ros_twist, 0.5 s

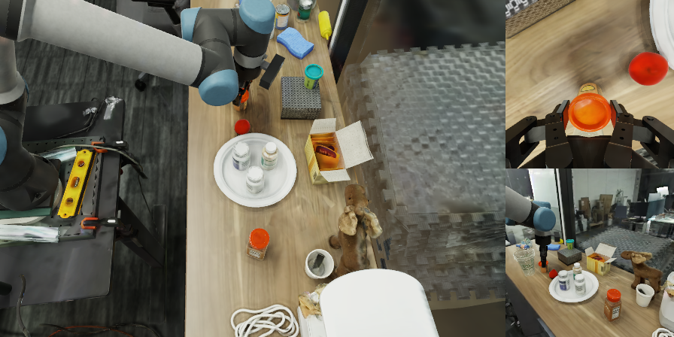R 569 213 59, -12 7 -99, -50 -87 0, 47. Camera 535 -404 827, 6 44 -89, 100 -7 3

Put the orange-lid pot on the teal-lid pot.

twist: {linear: {x: 0.028, y: -0.016, z: 0.191}, angular: {x: 0.00, y: 0.00, z: 0.00}}
gripper: {position: 0.007}
